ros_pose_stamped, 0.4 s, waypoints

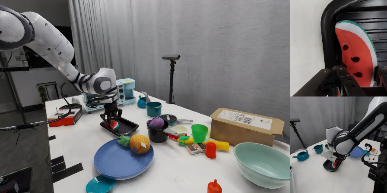R 605 298 25, -3 -1 -100, 99 15 -3, 39. Camera 353 -469 440, 52 80 -29, 83 -56 -5
pose: {position: {x: 0.6054, y: 0.2981, z: 0.0254}, orientation: {x: -0.652, y: -0.758, z: 0.011, w: 0.008}}
gripper: {position: 0.0391}

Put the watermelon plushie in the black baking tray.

pose: {position: {x: 0.6081, y: 0.3006, z: 0.0264}, orientation: {x: -0.653, y: -0.757, z: 0.002, w: 0.003}}
gripper: {position: 0.0002}
